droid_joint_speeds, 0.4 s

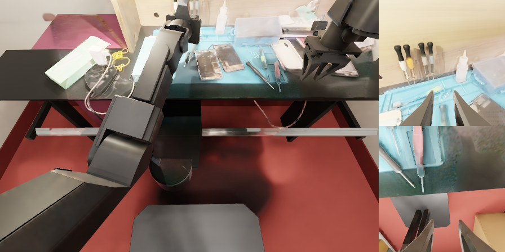R joints -81 51 92 -94 -94 -49 83, 563 -306 88, -11 1 -99, -11 -99 0, 33. L joints 39 5 -17 67 8 -2 -23, 788 11 124, 93 -34 -14, -34 -94 0, 26. Torso joints 120. Base. Camera 219 26 419, 50 0 -86, -1 -100 -1

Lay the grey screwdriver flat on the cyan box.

[0.00, 0.00, 0.00, 0.00, 0.00, 0.00, 0.00, 0.67, 0.00, 0.00, 0.00, 0.00, 0.00, 0.00, 0.00, 0.74, 0.000, 0.049, 0.012, 0.000]
